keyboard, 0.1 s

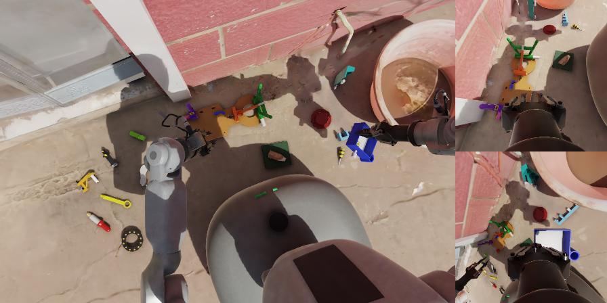R 431 911 111, -50 86 10, 74 48 -46, 3. L -55 994 105, 37 89 26, 46 6 -88, 27. Camera 1142, 0 100 5, 100 0 0

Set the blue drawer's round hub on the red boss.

R> a10 r10 w4 i1 j3 x3 L> d6 r6 s4 k1 l2 z5
